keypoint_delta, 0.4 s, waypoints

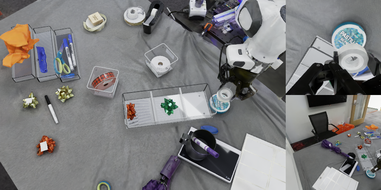R 301 772 397, -18 98 -10, 63 4 -78, 52. Camera 863, 0 89 45, 100 0 0

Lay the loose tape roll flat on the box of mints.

R500530499524502470474499532
